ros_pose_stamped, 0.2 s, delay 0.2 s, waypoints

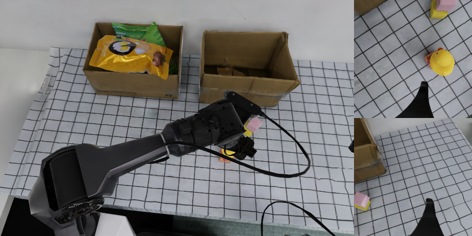R 221 -362 297, 69 -22 -69, -29 -96 2, 55. L 235 -70 192, 22 -22 -95, -54 -84 7, 65. Camera 2 41 787, 43 4 -90, 11 -99 1
right_pose: {position: {x: 0.2213, y: -0.3616, z: 0.2967}, orientation: {x: 0.909, y: -0.131, z: 0.390, w: 0.067}}
right_gripper: {position: 0.0551}
left_pose: {position: {x: 0.2352, y: -0.0695, z: 0.1919}, orientation: {x: 0.949, y: -0.273, z: 0.140, w: 0.078}}
left_gripper: {position: 0.0651}

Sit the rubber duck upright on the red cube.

right_pose: {position: {x: 0.2214, y: -0.3619, z: 0.2968}, orientation: {x: 0.909, y: -0.134, z: 0.389, w: 0.063}}
right_gripper: {position: 0.0564}
left_pose: {position: {x: 0.2340, y: -0.0689, z: 0.1965}, orientation: {x: 0.947, y: -0.276, z: 0.143, w: 0.080}}
left_gripper: {position: 0.0666}
